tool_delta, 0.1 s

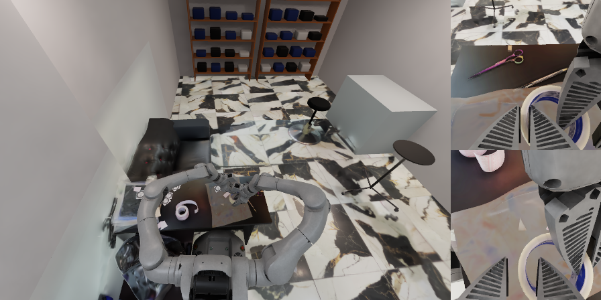R 95 1150 576, -36 93 10, 28 0 96, 42. L 107 1145 654, 58 82 4, 7 0 -100, 13. Camera 1244, 2 73 68, 100 -3 0

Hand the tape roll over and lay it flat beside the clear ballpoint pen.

R502501499500500500500 L500500500500500500487
